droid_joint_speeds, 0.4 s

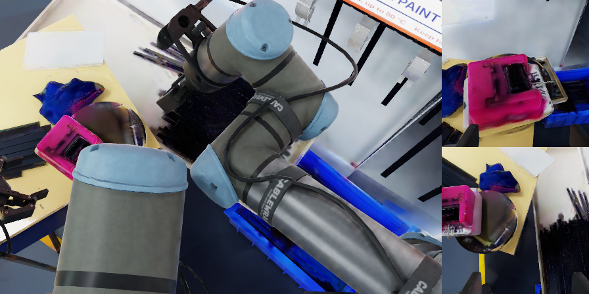R joints -41 -84 -111 -49 98 -1, 429 123 1155, 21 43 -88, 79 -60 -11, 88. L joints -3 -79 -128 -100 58 145, 284 421 1027, 51 -56 -66, -74 -68 0, 88. Camera 44 39 1903, 33 1 -94, 2 -100 0

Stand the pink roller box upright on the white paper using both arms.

[-0.05, -0.68, 0.17, 0.62, 0.60, -0.87, 0.00, 0.00, 0.00, 0.00, 0.00, 0.00, 0.00, 0.00]
